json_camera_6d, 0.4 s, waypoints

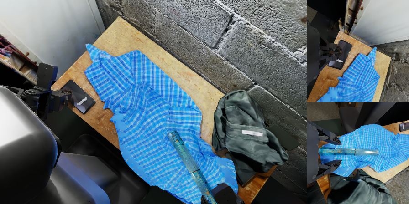R 197 307 815, -21 -11 97, 85 -51 13, 57. L -322 -31 920, 14 -20 97, 95 30 -8, 0. Camera 947, 0 -25 -97
{"right": {"position": [0.197, 0.307, 0.815], "rotation": [-0.481, -0.853, -0.204, 0.851, -0.510, 0.127], "gripper": 0.057}, "left": {"position": [-0.322, -0.031, 0.920], "rotation": [0.272, -0.935, -0.227, 0.952, 0.296, -0.077], "gripper": 0.000}}

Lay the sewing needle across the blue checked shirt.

{"right": {"position": [0.197, 0.307, 0.815], "rotation": [-0.480, -0.853, -0.205, 0.851, -0.509, 0.127], "gripper": 0.058}, "left": {"position": [-0.181, 0.026, 0.904], "rotation": [0.477, -0.835, -0.274, 0.771, 0.547, -0.327], "gripper": 0.000}}
